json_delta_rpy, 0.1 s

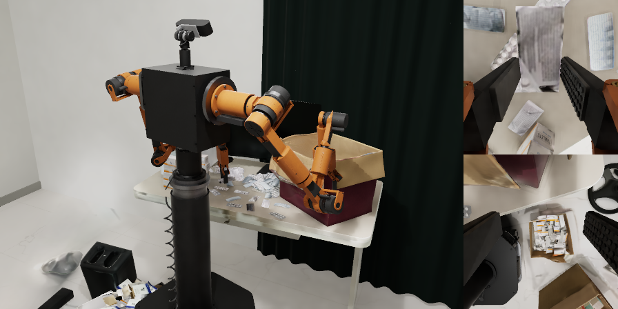R 374 -404 215, 25 1 -97, -1 -100 -1, 73. L 408 176 87, 19 9 -98, -50 -85 -17, 40. Camera -1033 -1088 918, 72 61 -34, 64 -76 0

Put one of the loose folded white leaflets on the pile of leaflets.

{"left": {"position": {"x": 17.5, "y": 7.3, "z": -1.8}, "rotation": {"roll": 0.4, "pitch": -0.7, "yaw": 0.4}, "grip": 0.38}}
